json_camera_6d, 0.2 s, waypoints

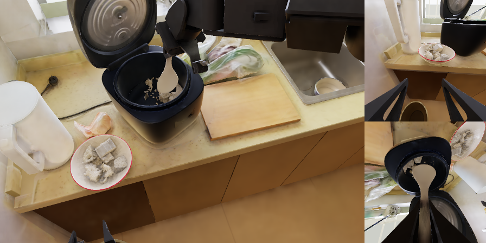R -32 -172 659, -34 30 89, -83 34 -44, 16. L -227 268 643, -33 -62 71, 94 -28 19, 70. Camera 773, 0 -56 -83
{"right": {"position": [-0.032, -0.172, 0.659], "rotation": [0.431, 0.892, -0.138, -0.835, 0.337, -0.436], "gripper": 0.016}, "left": {"position": [-0.227, 0.268, 0.643], "rotation": [-0.079, -0.732, -0.677, 0.942, -0.278, 0.191], "gripper": 0.070}}

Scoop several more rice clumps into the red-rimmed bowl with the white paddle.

{"right": {"position": [-0.037, -0.185, 0.652], "rotation": [0.591, 0.804, -0.058, -0.725, 0.499, -0.474], "gripper": 0.000}, "left": {"position": [-0.227, 0.268, 0.643], "rotation": [-0.079, -0.732, -0.677, 0.941, -0.279, 0.191], "gripper": 0.070}}
